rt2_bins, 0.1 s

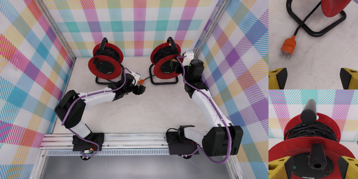R 403 -279 301, 97 9 -24, 9 -100 0, 60. L 331 -35 138, 55 -60 -59, -62 -76 19, 69. Camera -124 -1 858, 50 0 -86, -1 -100 -1

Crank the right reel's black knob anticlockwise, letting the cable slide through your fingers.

0 123 128 130 127 130 128 92 125 129 129 128 128 130 64
